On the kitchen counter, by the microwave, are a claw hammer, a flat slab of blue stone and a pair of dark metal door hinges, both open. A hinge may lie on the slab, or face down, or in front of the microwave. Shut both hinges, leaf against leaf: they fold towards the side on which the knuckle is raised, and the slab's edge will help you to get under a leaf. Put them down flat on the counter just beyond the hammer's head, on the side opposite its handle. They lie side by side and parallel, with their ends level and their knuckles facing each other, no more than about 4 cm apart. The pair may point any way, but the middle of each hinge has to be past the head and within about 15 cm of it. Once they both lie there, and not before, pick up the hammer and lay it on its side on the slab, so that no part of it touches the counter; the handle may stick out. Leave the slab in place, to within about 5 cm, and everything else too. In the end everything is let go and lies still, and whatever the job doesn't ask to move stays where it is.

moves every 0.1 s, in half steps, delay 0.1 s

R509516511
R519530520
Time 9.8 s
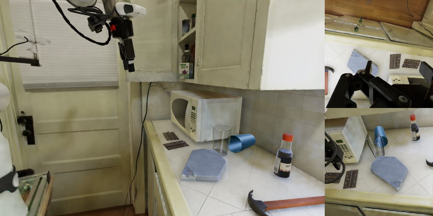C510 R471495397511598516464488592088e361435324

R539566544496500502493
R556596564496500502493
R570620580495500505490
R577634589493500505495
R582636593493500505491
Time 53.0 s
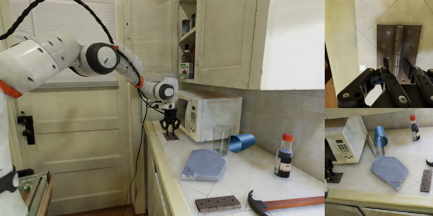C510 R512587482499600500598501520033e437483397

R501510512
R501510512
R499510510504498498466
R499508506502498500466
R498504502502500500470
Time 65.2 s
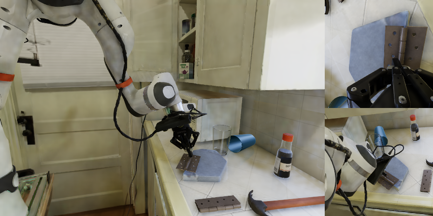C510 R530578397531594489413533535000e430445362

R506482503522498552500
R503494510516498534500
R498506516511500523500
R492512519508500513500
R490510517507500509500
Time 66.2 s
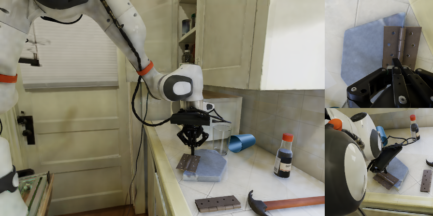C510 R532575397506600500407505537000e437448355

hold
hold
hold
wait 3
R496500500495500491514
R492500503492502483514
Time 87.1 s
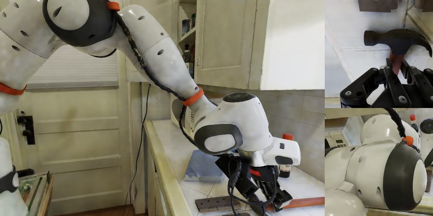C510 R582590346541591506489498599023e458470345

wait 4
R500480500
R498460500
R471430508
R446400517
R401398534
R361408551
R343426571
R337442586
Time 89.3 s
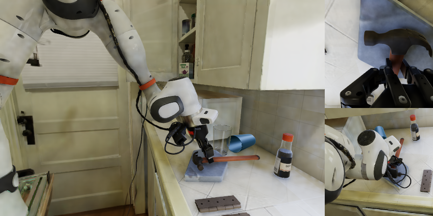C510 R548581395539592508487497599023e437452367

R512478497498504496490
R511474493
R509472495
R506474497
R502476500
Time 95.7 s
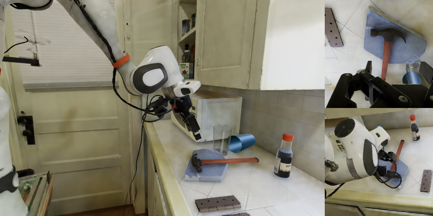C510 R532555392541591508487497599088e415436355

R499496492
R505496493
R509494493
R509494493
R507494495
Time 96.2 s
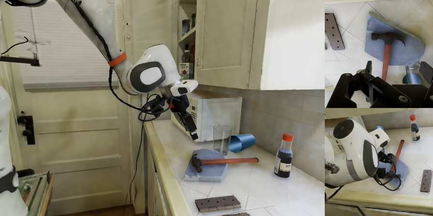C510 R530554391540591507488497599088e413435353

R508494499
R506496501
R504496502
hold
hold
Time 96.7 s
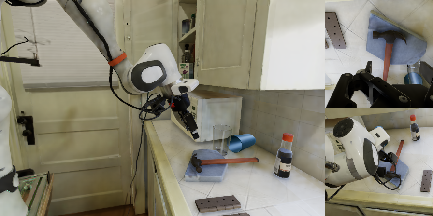C510 R531554391540591506489498599088e413435353

hold
hold
hold
hold
hold
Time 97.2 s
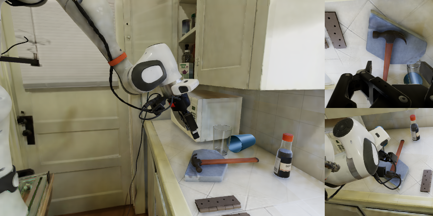C510 R531553391540591506489498599088e413435353

hold
hold
hold
hold
hold
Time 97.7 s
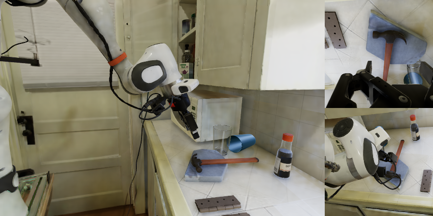C510 R531553391540591506489498599088e413435353

hold
hold
hold
hold
hold
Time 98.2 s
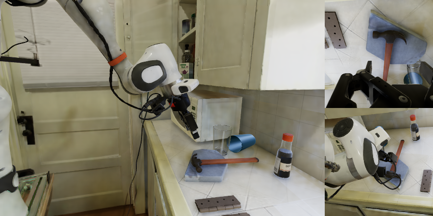C510 R531553391540591506489498599088e413435353

done
